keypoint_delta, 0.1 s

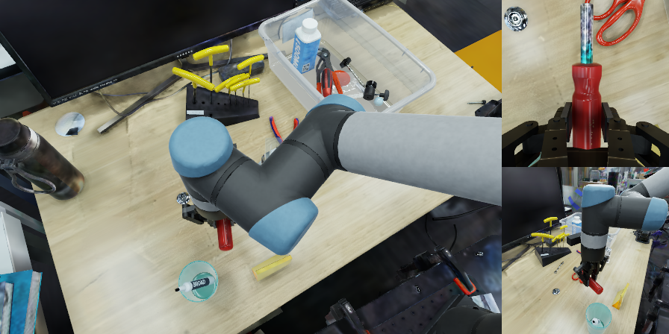R -60 617 197, 1 100 -1, 99 -1 13, 26. Camera 715, -1 89 46, 100 1 0

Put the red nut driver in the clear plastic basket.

R499488501525500504473500497
